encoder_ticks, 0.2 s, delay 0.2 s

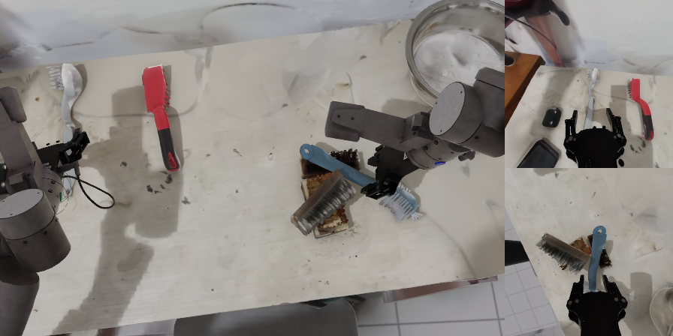R joints 92 62 -111 -108 49 49 37, 372 -196 62, 4 27 -96, 94 -34 -6, 45. L joints 0 36 10 -123 -77 48 64, 462 316 97, 72 16 -67, 23 -97 0, 69. Camera 147 -5 850, 31 0 -95, -7 -100 -3
3096,2748,784,816,2607,2600,2471,45,2053,2453,2163,654,1166,2598,2779,69

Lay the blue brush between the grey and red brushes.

3066,2730,783,831,2615,2588,2443,46,2053,2453,2163,654,1166,2598,2779,70
